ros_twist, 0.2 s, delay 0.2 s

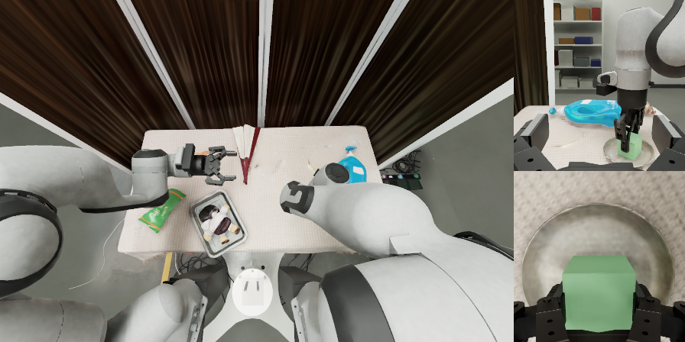R 384 -248 39, -1 -1 -100, -56 -83 1, 44. L 459 61 238, 2 -100 0, -100 -2 0, 85. Camera 182 -19 861, 38 0 -92, 2 -100 1

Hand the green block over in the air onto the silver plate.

right_twist: {linear: {x: -0.002, y: -0.002, z: 0.000}, angular: {x: 0.00, y: 0.00, z: 0.00}}
right_gripper: {position: 0.004}
left_twist: {linear: {x: 0.000, y: 0.000, z: 0.000}, angular: {x: 0.00, y: 0.00, z: 0.00}}
left_gripper: {position: 0.085}
